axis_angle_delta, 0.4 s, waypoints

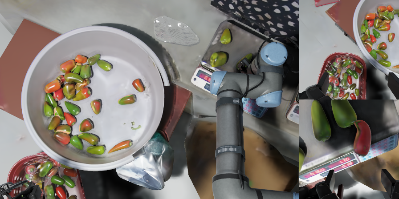R 472 -603 226, 0 0 -100, -96 -28 0, 72. L 380 266 479, 49 1 -87, -1 -100 -1, 88. Camera 245 -100 1609, 21 -8 -97, -37 -93 0

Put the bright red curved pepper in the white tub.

right position: -0.1 -5.1 -4.1; rotation: -0.08 -0.12 -0.99 2.1
